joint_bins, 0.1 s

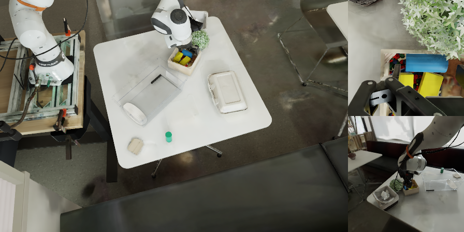R joints 18 43 -17 -106 50 149 87, 661 52 48, 16 24 -96, 84 -55 0, 78. Camera 497 -901 1200, 4 45 -89, 99 -12 -2

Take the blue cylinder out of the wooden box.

128 128 128 128 128 129 128 228
